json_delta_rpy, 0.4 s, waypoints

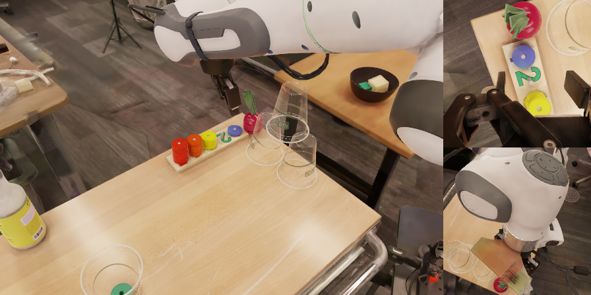R 656 -222 110, -16 -17 -97, -72 69 -1, 66. Camera 378 400 620, 31 -65 -69, -90 -43 0

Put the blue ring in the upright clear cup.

{"arm": {"position": {"x": -7.8, "y": -15.1, "z": -81.0}, "rotation": {"roll": 1.3, "pitch": -0.9, "yaw": 0.6}}}
